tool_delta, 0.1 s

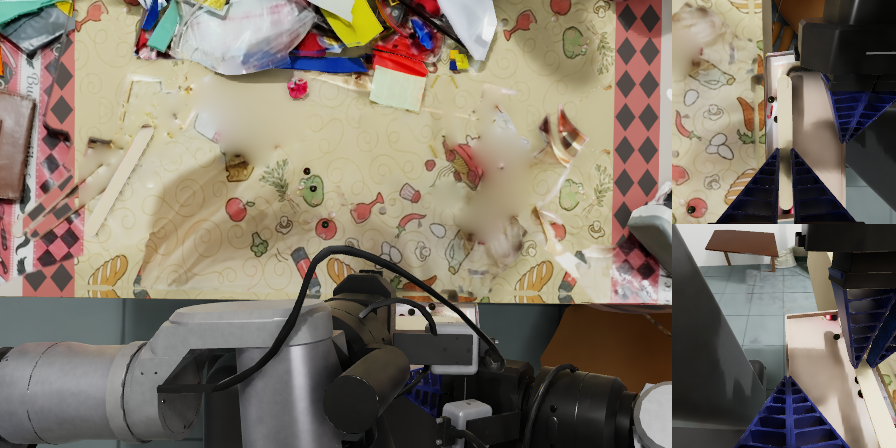R 84 718 -188, -85 53 2, 2 0 100, 2. L 71 696 -121, 37 93 -1, -2 -1 -100, 13. Camera 715, 3 100 -2, 100 -3 0

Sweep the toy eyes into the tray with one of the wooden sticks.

R507498511500500500498 L502483487500501500487
